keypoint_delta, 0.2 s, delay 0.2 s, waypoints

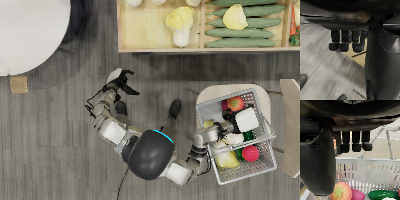R 349 1298 -123, 10 82 57, 91 -30 28, 73, tips -60 64 185, -64 151 191, -53 90 120, -71 98 115, -89 105 108. L -115 1577 -19, 79 61 -7, 26 -43 -86, 107, tips -27 -42 191, -29 -165 198, -30 -90 129, -51 -94 125, -70 -101 123. Camera 1731, -2 100 -7, 100 2 0

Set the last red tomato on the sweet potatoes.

done
